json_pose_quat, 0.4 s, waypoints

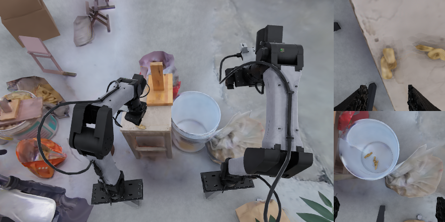R 277 -275 312, 46 -1 -89, 0 -100 1, 94. L 295 129 70, -1 1 -100, 92 -40 -1, 43. Camera -141 19 834, 53 -3 -85, -10 -100 -2
{"right": {"position": [0.277, -0.275, 0.312], "rotation": [0.003, 0.972, -0.001, 0.235], "gripper": 0.094}, "left": {"position": [0.295, 0.129, 0.070], "rotation": [0.006, -0.837, -0.548, 0.004], "gripper": 0.043}}

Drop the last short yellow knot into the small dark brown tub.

{"left": {"position": [0.295, 0.130, 0.035], "rotation": [0.003, -0.841, -0.541, 0.003]}}
